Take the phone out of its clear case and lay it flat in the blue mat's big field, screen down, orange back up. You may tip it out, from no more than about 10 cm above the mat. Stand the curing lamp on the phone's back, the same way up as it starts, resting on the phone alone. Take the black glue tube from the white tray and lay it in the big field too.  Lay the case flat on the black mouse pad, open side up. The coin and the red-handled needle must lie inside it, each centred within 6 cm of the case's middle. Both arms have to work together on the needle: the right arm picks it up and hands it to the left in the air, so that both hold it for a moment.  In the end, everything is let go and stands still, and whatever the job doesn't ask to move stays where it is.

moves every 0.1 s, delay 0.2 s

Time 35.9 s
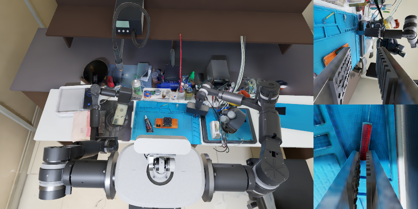C562 R577815397507600499596494475006e642706365 L479773411596527498527404498025e418778331

R501499499500500500495
R500497500
R496486500
R490475500
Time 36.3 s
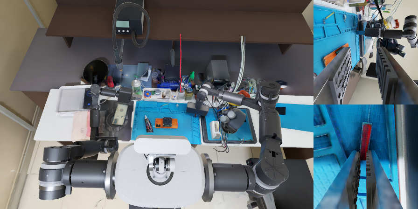C562 R577814398506600500596494474006e643705365 L479773411596527498527404498025e418778331

R486477501
R484483502
R489491501
R497497501
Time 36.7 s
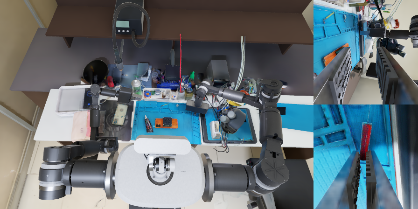C562 R573806398507600499596493474006e641701366 L479773411596527498527404498025e418778331

hold
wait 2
R494498500500499501495
R488495500500499503495
R473490501501498507495
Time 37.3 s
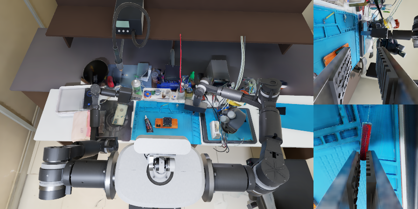C562 R571805398506600500596494474006e640701367 L479773411596527498527404498025e418778331

R461485502501497511495
R452481502501495513495
R447479503502495515495
R444478502502495516495
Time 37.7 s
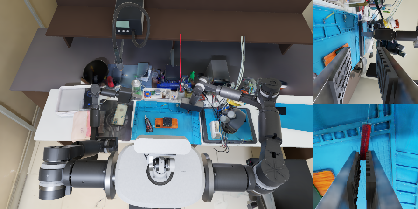C562 R556799399492600501597508479006e638701367 L479773411596527498527404498025e418778331

R444478502502495515495
R444479502501495515495
R444479502501495515495
R445479502502496515495e483506503
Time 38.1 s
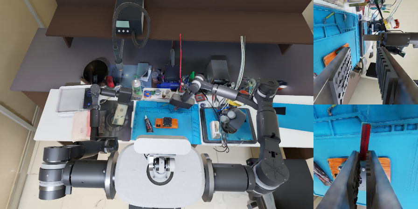C562 R532789401468595503594532488006e633704368 L479773411596527498527404498025e418778331

R444478501502496516495e482508503
R446481501501496513495
R448484500501496511495
R452490499501497508495
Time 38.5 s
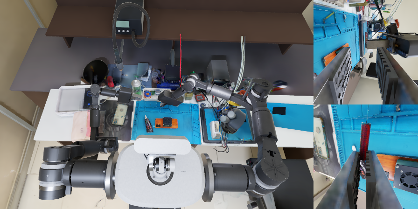C562 R508780403448585504585552495006e625708370 L479773411596527498527404498025e418778331

R457496498500499503495
R469498498
R479498498
R490500499
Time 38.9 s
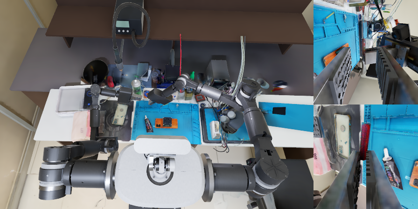C562 R490778403442581503581558498006e614711371 L479773411596527498527404498025e418778331

R498500500
hold
hold
L504502500
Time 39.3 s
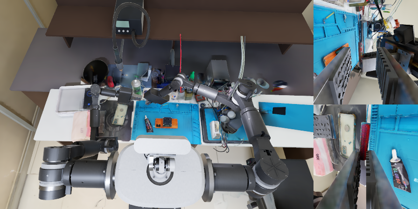C562 R488778403442581503581558498006e611711371 L479773411596527498527404498025e417778331

L508504500
L514507500e491503497
L520509500e490504497
L516511498
L515507499
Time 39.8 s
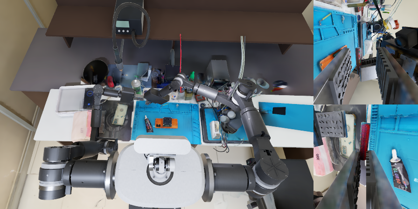C562 R488778403442581503581558498006e611711371 L486775411596527498527404498025e417778330

L510503500e491501500
L506501499e484502500
L501503499500500501475
L499501500500500501475
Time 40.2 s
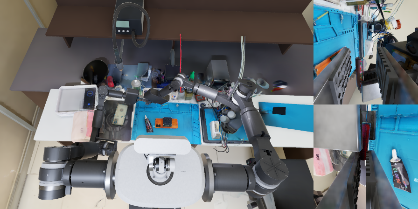C562 R488778403442581503581558498006e611711371 L490777411596527498527404498025e414779330

L500500500500500500492e488500501
L500500500500500500495e485500501
L498502499500501501495
L500500500500500500495
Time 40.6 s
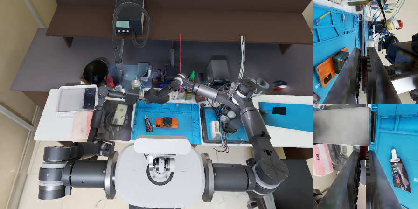C562 R489778403442581503581558497006e611711371 L490778411596527498527404499006e411779330

hold
hold
hold
hold
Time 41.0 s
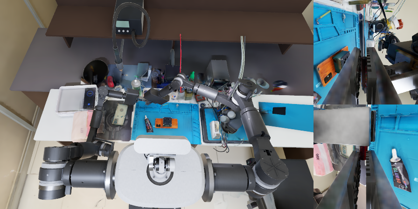C562 R488778403442581503581558498006e611711371 L490778410596528498528404499006e410779330

hold
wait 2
R500500500500500501519
R500500500500500500519
R500501500499500500508
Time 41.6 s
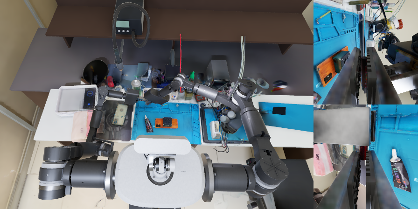C562 R488778403441581503581559498016e611711371 L490778410596528498528404499006e410779330

hold
hold
hold
R504495500
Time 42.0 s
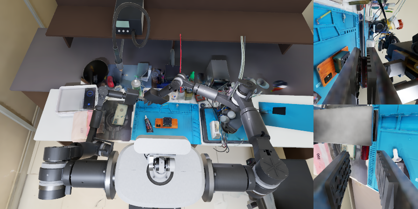C562 R488778403441581503581559498024e611711371 L490778410596528498528404499006e409779330

R508489500
R519481499500500496500 L494502500
R529474498501500493500 L488504500e484500500
R532474499501500491500 L476512496501501509495e474499501
R533478498501500488500 L465520491501502519495
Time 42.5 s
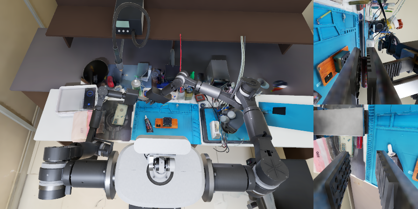C562 R495770402445584502584555498024e614705372 L488778411596527498527404499006e406779330

R523485498501500491500 L460522487502502527495
R513490499501500495500 L459525484503503533495
R506495500 L459525483503504534495
R501498501 L459524483503504534495
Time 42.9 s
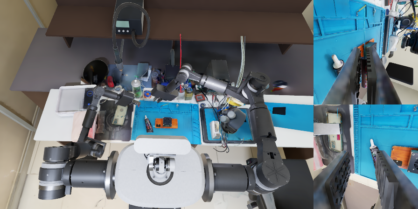C562 R505764400457590503590543497024e618695372 L472789405579562496561421495006e395778332

L459523483503504534495e486492510
L459523483503504534495e492493509
L462523483503504534495
L461523483503504534495
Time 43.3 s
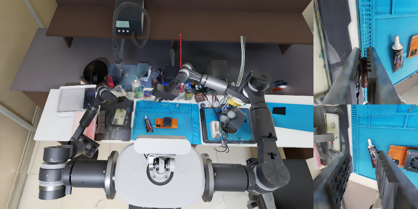C562 R505763400457590503590543498024e618694372 L453800398536593497592464488006e387774337

L474526488502504523495
L487529493500502511495
L493519497500500505495
L498509498
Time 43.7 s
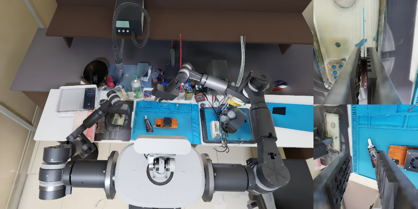C562 R505763400457590503590543498024e618694372 L442810394502600501599498483006e385772339

L500504499500501500514
L500502499500500500512
Le504503498
hold
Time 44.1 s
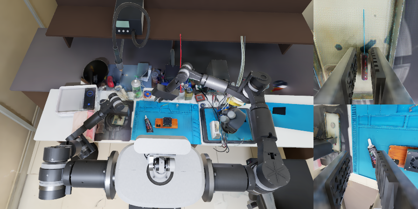C562 R505763400457590503590543498024e618694372 L441813394501600501599499483018e384773337

hold
hold
L500494501
L500489500
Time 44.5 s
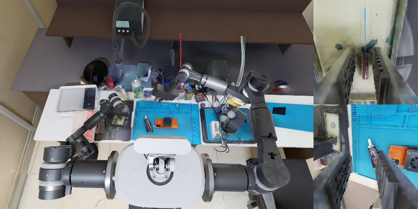C562 R505763400457590503590543498024e618694372 L441813394501600501599500483018e385773337

L501479503
L502471506
L505469514
L507471520
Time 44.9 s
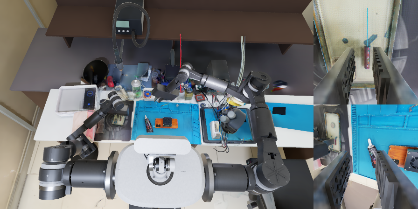C562 R505763400457590503590543498024e618694372 L440806394500600500599500483018e386771341

L506478518
L505486512e512494510
L503493506e509499504
L502498501
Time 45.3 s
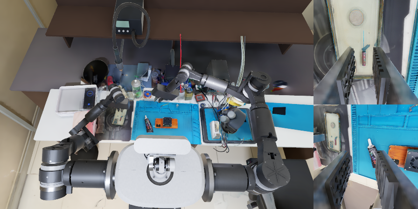C562 R505763400457590503590543498024e618694372 L443796400500600501599500483018e390767347

hold
hold
hold
hold
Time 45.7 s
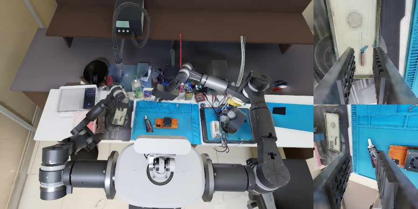C562 R505763400457590503590543498024e618694372 L444796401501600501599500483018e391767347

hold
hold
hold
hold
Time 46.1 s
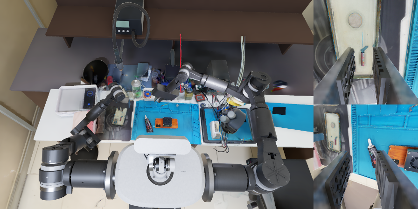C562 R505763400457590503590543498024e618694372 L443796401500600501599500483018e391767347

hold
hold
hold
hold
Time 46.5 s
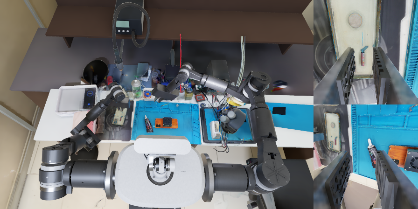C562 R505763400457590503590543498024e618694372 L443796401500600501599500483018e391767347

done
